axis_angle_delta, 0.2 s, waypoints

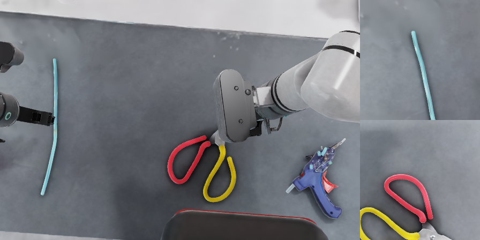R 279 -7 95, -1 34 -94, 98 18 5, 27. L 261 375 92, 7 -1 -100, -13 -99 0, 25. Camera 143 -3 869, 16 13 -98, 6 -99 -12

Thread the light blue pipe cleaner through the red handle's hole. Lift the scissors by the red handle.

right position: -0.6 1.7 -0.8; rotation: 0.00 0.18 0.98 5.5; gripper: 2.6
left position: -0.8 0.4 -0.8; rotation: 0.26 0.96 0.14 4.2; gripper: 2.5
